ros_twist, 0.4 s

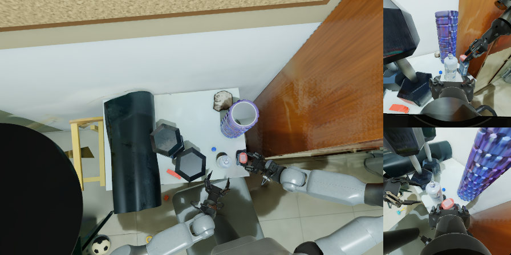R 386 -193 123, 44 38 -82, 66 -75 1, 54. L 343 -56 115, 64 -54 -55, -65 -76 0, 89. Camera 404 78 1421, 16 -5 -99, -30 -95 0

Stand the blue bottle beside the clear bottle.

right_twist: {linear: {x: -0.001, y: 0.000, z: -0.009}, angular: {x: 0.00, y: 0.00, z: 0.00}}
right_gripper: {position: 0.012}
left_twist: {linear: {x: 0.000, y: 0.000, z: 0.000}, angular: {x: 0.00, y: 0.00, z: 0.00}}
left_gripper: {position: 0.089}
